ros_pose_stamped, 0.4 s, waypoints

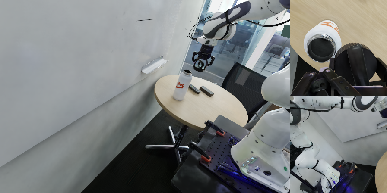R 456 -431 280, -1 0 -100, -93 -37 1, 68. Camera 165 678 685, 42 -71 -56, -77 -61 19
pose: {position: {x: 0.4562, y: -0.4307, z: 0.2801}, orientation: {x: 0.829, y: -0.559, z: -0.005, w: 0.001}}
gripper: {position: 0.0682}

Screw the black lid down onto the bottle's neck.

pose: {position: {x: 0.5097, y: -0.4160, z: 0.2640}, orientation: {x: 0.826, y: -0.563, z: -0.002, w: 0.000}}
gripper: {position: 0.0283}
